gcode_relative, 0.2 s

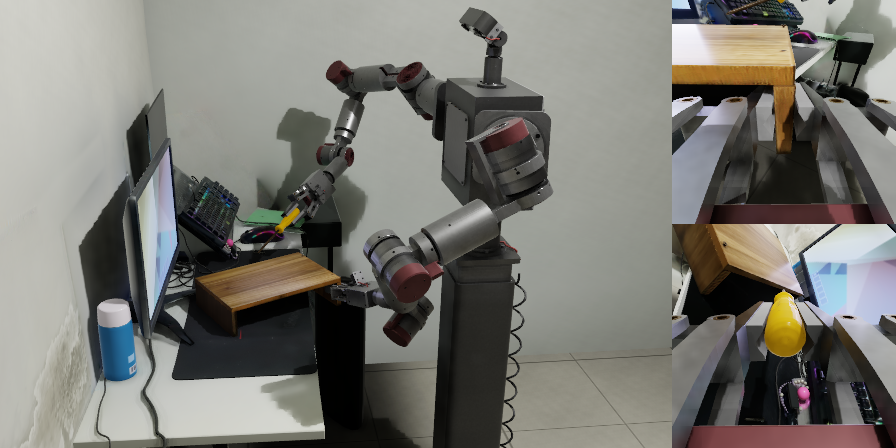R 432 -245 138, 56 77 -29, 59 -12 80, 20. L 337 28 41, 46 -85 -26, -88 -47 0, 13. Camera 520 1773 856, -10 -93 -34, -99 11 0

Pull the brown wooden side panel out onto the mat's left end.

T1 G91 G1 X7.1 Y14.3 Z-1.3 A5.8 B3.6 C-2.7 S0.0
T2 G91 G1 X0.0 Y0.0 Z0.0 A0.0 B0.0 C0.0 S0.0
